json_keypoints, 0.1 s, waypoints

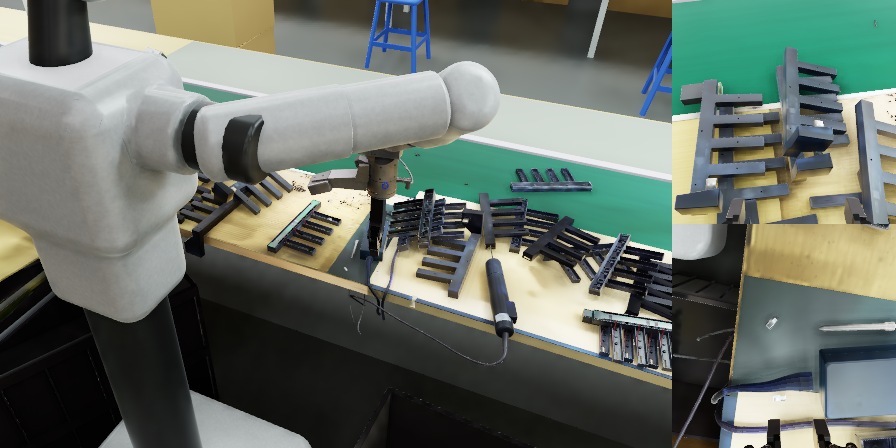R 400 -283 63, 0 0 -100, 99 16 0, 22. L 465 237 194, 81 -11 -58, -14 -99 -1, 70. Camera -500 -600 836, 73 33 -60, 41 -91 0
{"right": {"points": [399.6, -282.9, 182.6, 379.0, -286.7, 62.6, 420.1, -279.9, 62.6]}, "left": {"points": [367.7, 249.9, 263.5, 458.4, 192.4, 193.5, 470.9, 281.7, 194.5]}}

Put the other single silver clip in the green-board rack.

{"right": {"points": [395.9, -287.4, 181.8, 375.4, -291.9, 61.9, 416.4, -283.2, 61.8]}}
